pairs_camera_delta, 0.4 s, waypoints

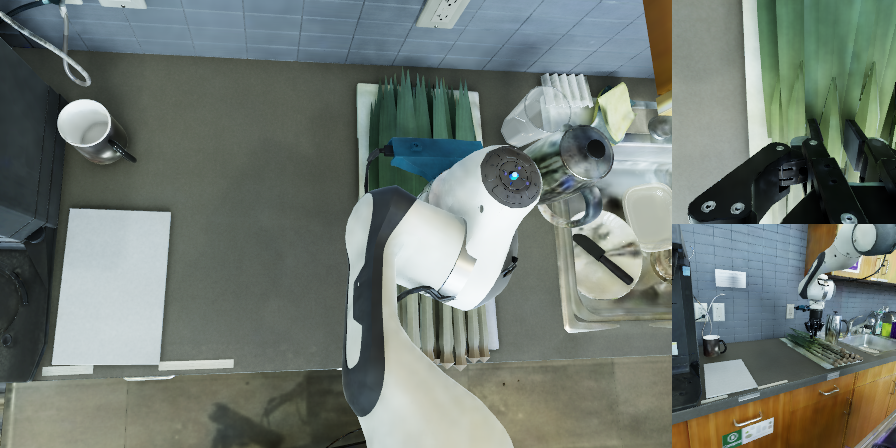R 130 5 808, -15 16 98, 99 2 14, 23. Camera 998, 14 -18 -97

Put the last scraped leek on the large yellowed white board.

position x=+1 y=-2 z=+0 rotation rx=-0.5 ry=+0.3 rz=+0.1 grip=-23
